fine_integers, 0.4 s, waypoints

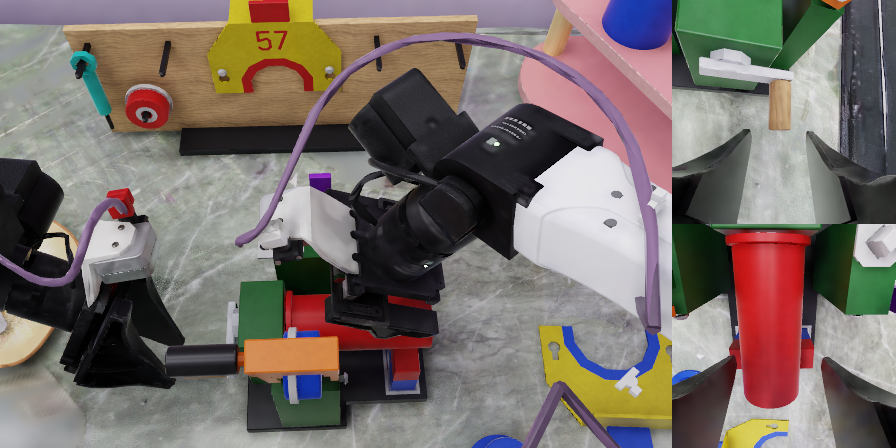R 259 -42 146, 1 48 -88, 100 5 4, 68. L 209 156 118, -14 -87 -47, -94 -3 34, 46. Camera 5 -10 706, 51 1 -86, 1 -100 -1
25890,-4198,14645,-18872,-20109,-5259,6822,20904,15644,11790,16604,-13180,6224,4577

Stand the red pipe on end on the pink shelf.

25699,-3583,10987,-19268,-19974,-4723,6930,20905,15647,11872,16598,-13207,6263,4556
